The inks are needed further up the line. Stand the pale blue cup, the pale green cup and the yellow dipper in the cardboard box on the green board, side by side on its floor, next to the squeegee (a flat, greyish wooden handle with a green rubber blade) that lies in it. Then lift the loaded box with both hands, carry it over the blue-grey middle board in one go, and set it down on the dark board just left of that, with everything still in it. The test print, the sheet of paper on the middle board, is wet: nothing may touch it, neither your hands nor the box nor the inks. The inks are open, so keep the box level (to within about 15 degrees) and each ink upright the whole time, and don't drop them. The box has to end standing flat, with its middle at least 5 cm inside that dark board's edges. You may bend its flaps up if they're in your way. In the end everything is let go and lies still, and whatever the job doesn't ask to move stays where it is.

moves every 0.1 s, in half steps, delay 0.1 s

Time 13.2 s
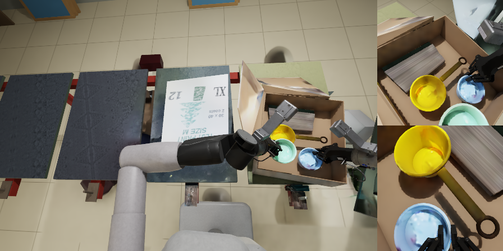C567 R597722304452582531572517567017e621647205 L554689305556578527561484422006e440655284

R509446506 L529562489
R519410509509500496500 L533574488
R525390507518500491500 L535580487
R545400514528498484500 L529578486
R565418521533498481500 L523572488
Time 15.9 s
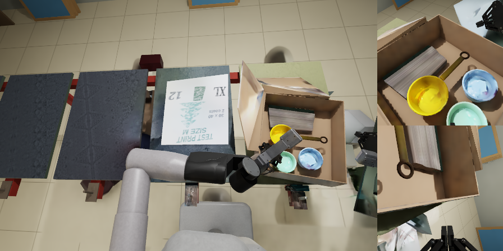C567 R632710318475554580527424559000e620644197 L554700303557569546556509418027e437662283

R476538501513486483500 L367486536528504504500e363512472
R477528499507490490500 L368490533524504502500
R488514501504496495500 L381506551530504503500
R494506499 L390524569534504505500
L443556582528504504500e447520465
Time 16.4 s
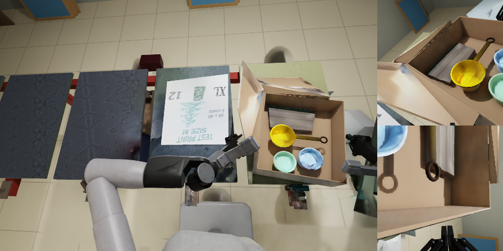C567 R628716319474550583513417554000e621644199 L524697314559554560551533421027e408662276

L491576592524502505500e501538492
L521578572512502503500
L531562552507502502500
L520530527
L506512508
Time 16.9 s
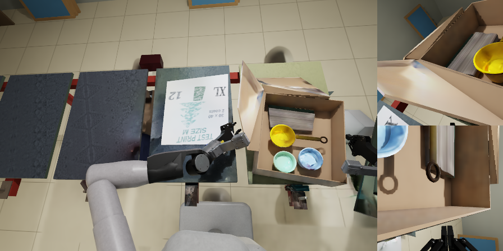C567 R628716319474550583513417554000e621644199 L524710332559545567548547426027e407667274

hold
hold
hold
R496500501 L517498513507500500540
R493500500 L531498522512500499540
R488498501 L541500525512502499531
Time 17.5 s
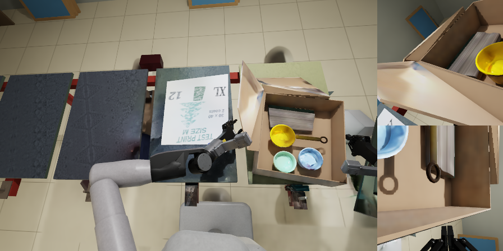C567 R628716319474550583513417554000e621644198 L527711334559543568548549427048e410668275

R488498501 L542500526513502500512
R487498500 L542500526513502500500
R488498501 L542500526513502498500
R488498501 L539500526513502498500e538520504
R488498501 L539502526513502500500e540520503
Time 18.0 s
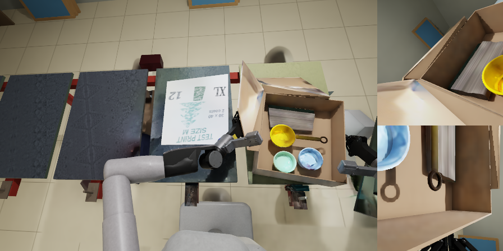C567 R625717318474550583513417554000e620644198 L537710340561534572547557433069e420670278

R484496502500498500500 L530502510
R481496504501496502500 L520498497500502497500
R475496506501494504500 L517496490
R465494506501492504500 L520492487498504497500
R453492507502490506500 L526490481498506497500
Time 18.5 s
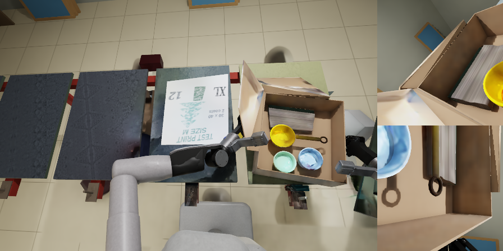C567 R623717318474550582512417555000e620644197 L542710342562531572547560435069e425672279

R444492509503488508500 L531488475498510494500
R446482510503488508500 L532480476498508494500
R447472512505488506500 L531472477500508493500
R446452515506488508500 L531452477500508493500
R447434516508488507500 L532432476500508493500
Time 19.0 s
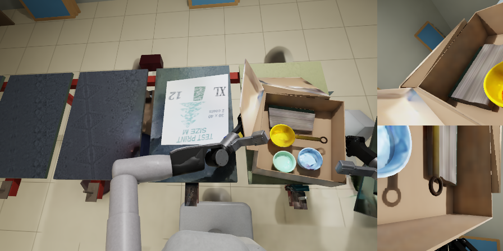C567 R623716318474551582512418556000e620643196 L542710343562532572547559434069e425672279

R447420516508488507500 L531416477501508492500
R448418514508488507500 L529414476501510492500e497492502
R449426515508488507500 L530422473502510493500e498496501
R451436514506488505500 L530432473500508493500
R450456512506488505500 L531454472500508493500
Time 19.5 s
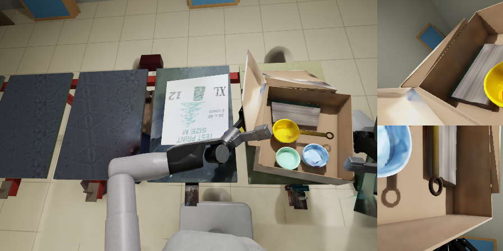C567 R623703318474551582512417555000e619642192 L542697343561531573547559435069e423669279

R450470512508488507500 L530466473501510492500
R450480512505488506500 L530476473500510493500
R450482512505488506500 L530478473500510493500
R450482512506488505500 L530478473500508493500
R450482512506488505500 L530478473501508494500
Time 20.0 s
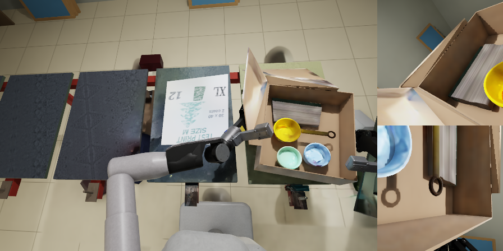C567 R623701318474551582512417555000e619642191 L542695343562531572547559434069e423668280

R448482511505488506500 L530478473501508494500
R448484511505488506500 L530478473500510493500
R450482512505490506500 L531478472500510493500
R450482512505490506500 L531478472500510493500
R450482512506488508500 L530476473500508493500
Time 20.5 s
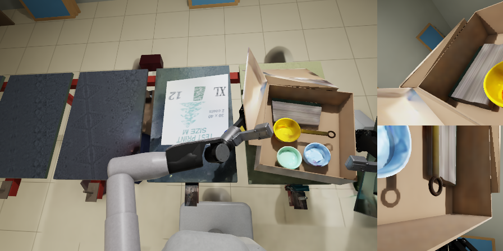C567 R623701319474551582512417555000e619641191 L542695343561531572547559434069e423668280

R450482512505488506500 L530476473500508493500
R450482512505488506500 L530476473501510492500
R432482513508486507500 L519476471501510492500
R416482515509484508500 L506478468501508492500
R391486511506480508500 L484480465501508492500
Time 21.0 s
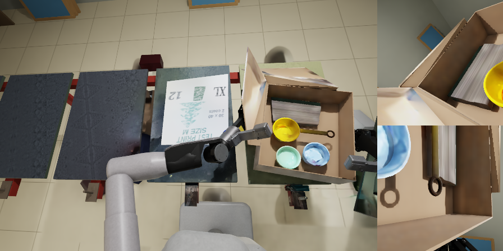C567 R622700319474550583512417554000e619641191 L540695343561531573548559435069e421668279

R374484511504478509500 L470480463501508492500
R351482511506476511500 L448478464501506492500
R338480510506476511500 L437476462501506492500
R319482507506474511500 L417476462501504492500e407508445
R305482505504472512500 L404478461502504493500e399508428
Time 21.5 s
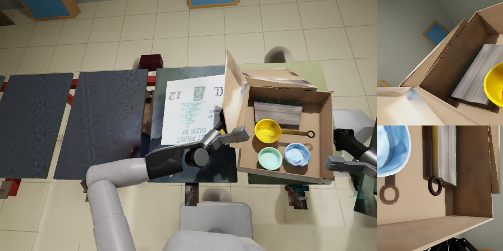C567 R602701320468549581511417554000e619642191 L521695342559530575550560437069e404667272

R294480503505470514500 L394480464501502492500
R294478501505470514500 L392478465503502490500
R294478498505470514500 L393476467504504492500
R296478497505470514500 L397480464502504493500
R298476495505472514500 L398482466502504493500e435474392
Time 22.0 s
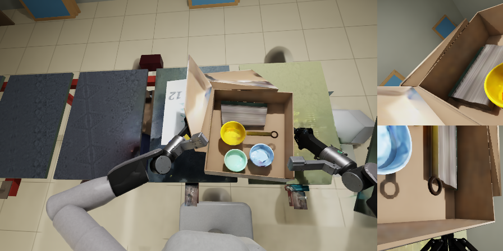C567 R568701323457547577509417555000e620645199 L485695340554528579554561442068e380663250

R300476491504472512500 L401480467502504493500e446472390
R299474487504470512500 L399480468504502492500
R299472487507470512500 L401478471505504494500
R302472487507470512500 L403482473504504495500
R300472481503470515500e468574605 L401484477504502495500
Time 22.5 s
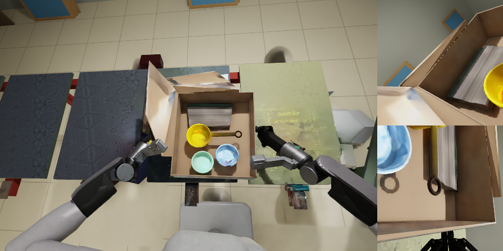C567 R534701326448544573506417555000e620653218 L450694337549526583558561446068e369652224

R300472479503470515500e456584605 L402486478504504495500
R305476475502472516500 L405486479504504495500
R305478475501472514500 L404486481504504495500
R307472478502472513500 L405486483505504494500
R310470479502472513500 L405488486505504494500
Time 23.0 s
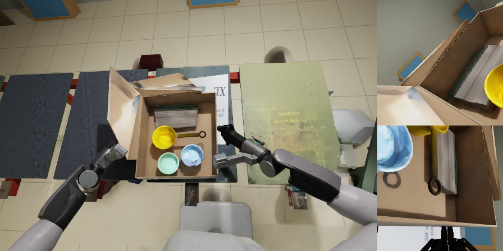C567 R498701328437541566503417555000e608668242 L414694335543525587562562452068e367642209

R313470476502474513500e398558588 L408490486504504495500e504474495
R315472475502474513500e389556579 L406490487505504496500e502478503
R314472474501474514500 L406492490506504498500
R315472472502474513500 L404496491503504498500
R315470472502474513500 L404494494505504496500
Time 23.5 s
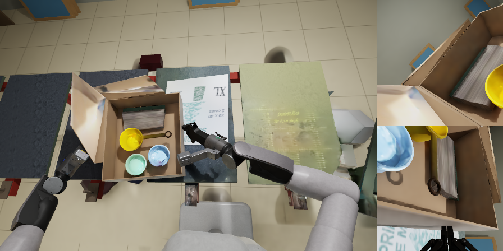C567 R463701330428538558501417556000e585679261 L378694332537523590565563457068e368638207

R317470471502474513500 L403496497505504496500
R318468473502476513500e363518534 L403500500505502496500
R329470470503476510500e368512523 L410502502504502499500
R339472467501476512500 L417508502504502499500
R368490463501480512500 L445528503
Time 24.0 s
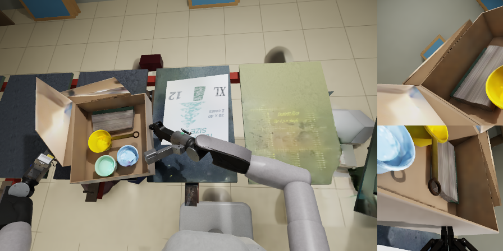C567 R428702333421535550498417556000e558683270 L344694330531522592567564462068e367644213

R395506463500484510500 L469550505503504498500
R429524461500486507500 L503566508500506497500
R450524460502486509500 L524566509500508497500
R459512458502488509500 L534552509500508497500
R460502460500488507500 L536542508499508496500
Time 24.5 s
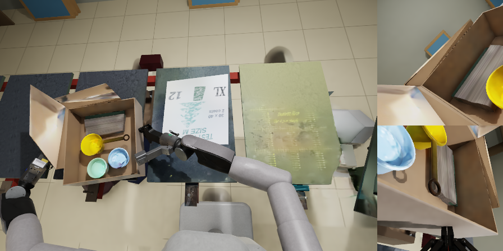C567 R417712333418534547498417556000e545685270 L333705329529521593568564465068e369656223

R459488458500488507500 L532528506502508496500
R460488460500488507500 L535524507502510496500e508530507
R463488460500490507500 L538520507500510497500e504524502
R463484460502490506500 L538516507500508497500
R466484461501490504500 L535512507499508496500
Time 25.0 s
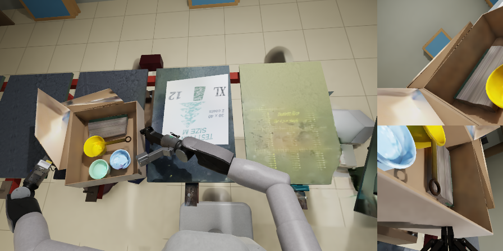C567 R416716333418534547498417556000e544687269 L333710329529522593568564464068e369660224

R470490463500490503500 L535510507499508496500
R470490463498490504500e491492504 L535508507500508497500
R470488463498490504500e491492504 L535508507500510497500
R470488463500490503500 L535508507500510497500
R471488464500490503500 L536508508502508496500
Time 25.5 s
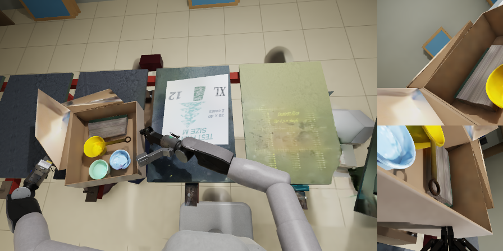C567 R416716333418533547498417556000e544686269 L333710329529523593568564464068e369660224

R471488464500490503500 L536508508502508496500
R471488464500490503500 L535508507500508497500
R471488464500490503500 L535508507500510497500
R471488464498490504500 L535508507499510496500
R471488464498490504500 L536508508500508497500
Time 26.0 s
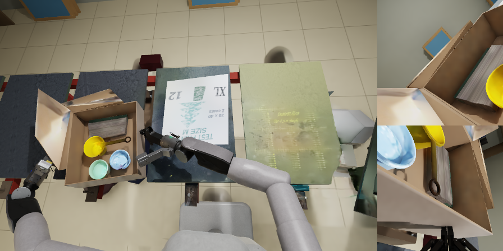C567 R416716333418533547498417555000e544686269 L333710329529523593568564464068e370661224

R471488464498490504500 L536508508500508497500
R471488464500490503500 L536508505501510494500
R471488464500490503500 L536508505501510494500
R471488464498490504500 L536508508500508497500
R471488464498490504500 L536508508500508497500
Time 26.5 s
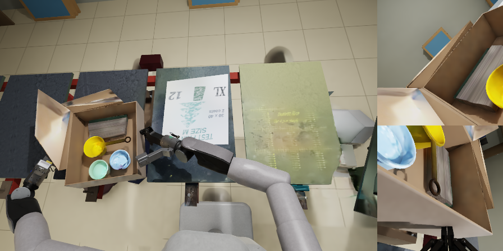C567 R416716333418533546497417555000e544686269 L332710329529523593568563464068e370661224

R471488464498490504500 L536508508500510497500
R471488464498490504500 L536508508502510496500
R471488464498490504500 L536508508502508496500
R471488464498490504500 L536508508500508497500
R471488464498490504500 L536508505500510497500
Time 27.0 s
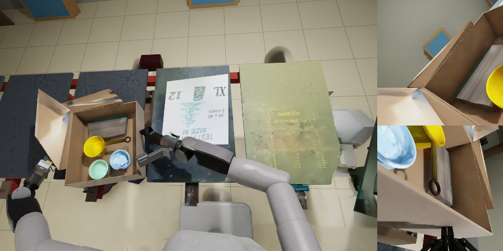C567 R416716333418533546497417555000e544686269 L332710329528522593568564464068e370661224

R471488464498490504500 L536508505500510497500
R471488464500490503500 L536508505500510497500
R471488464500490503500 L536508508500508497500
R471488464498490504500 L536508508500508497500
R471488464498490504500 L538508507502510496500
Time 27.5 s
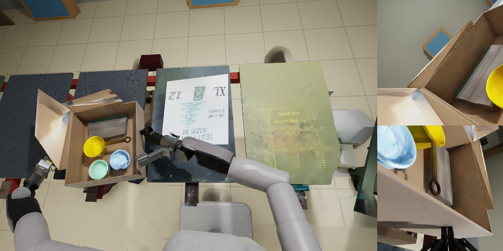C567 R416716333418534546497417555000e544686269 L332710329528523593568564464068e370661224

R471488464498490504500 L536508505501510494500
R471488464498490504500 L538508507500510497500
R472488466498490504500 L536508508500508497500
R472488466498490504500 L536508508500508497500
R471488464498490504500 L538508507499510496500
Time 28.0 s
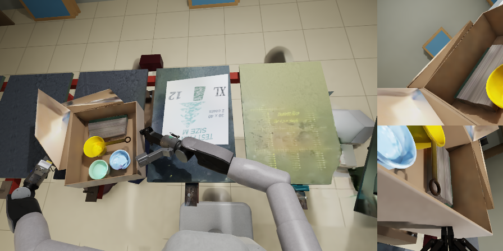C567 R416716332418534546497417555000e544686269 L332710329528522593568564464068e370661224

R471488464498490504500 L538508507500510497500
R472488466500490503500 L538508507500510497500
R472488466500490503500 L536508508502508496500
R472488466498490504500 L536508508502508496500
R482494476500494503500 L522504506502506496500
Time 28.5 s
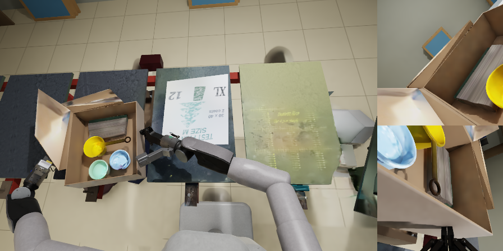C567 R416716332418534546497417555000e545686269 L332710329528523593568564464068e370661224

R492500486500496500500 L508500504502502499500
R506504491499498498500 L492496503502500499500
R518506497499500498500 L477494502502498499500
R533496491 L471496484503492500500
R544486482 L472494469503486500500
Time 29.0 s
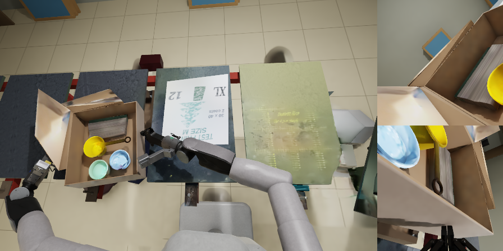C567 R418716331418534546496417555000e548686269 L330710328528521594569564465069e370662225

R559464459 L473502433497484500500
R572448447 L469502411497482500500
R565444447 L464498395496480501500
R553448454 L464492390496480501500
R528468474 L470490405494482499500
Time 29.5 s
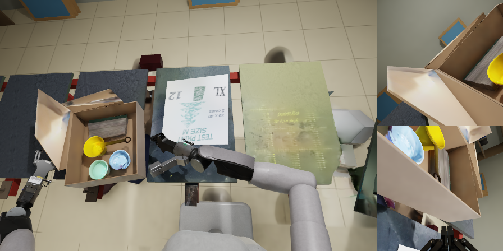C567 R433707321418535546496417556000e564685268 L322707311512519597574564478069e367649216

R510486493 L476492423494486499500
L487490460500494500500
L494488489
L500492503
L498496501
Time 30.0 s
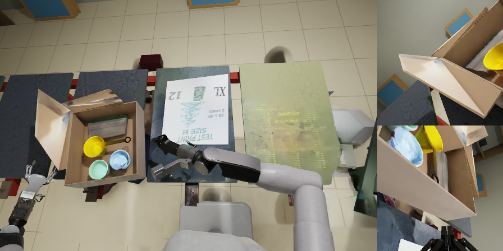C567 R435704318418534546496417556000e568685267 L318706298505521598575564482069e368640210

hold
hold
R500500500500500500540
R500500500500500500540
R500500500500500500540
R500500500500500500540
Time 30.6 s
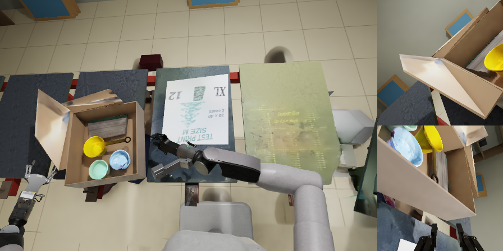C567 R435704319418534546496417556034e568685267 L318706298505521598575564483069e368640210

R500500500500500500529
R500500500500500500516
hold
hold
hold
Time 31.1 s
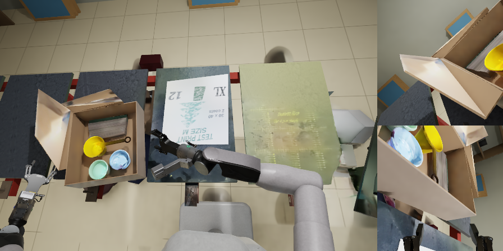C567 R435704319418534546496417556069e568685267 L318706298505521598575564483069e368640210

hold
hold
hold
hold
hold
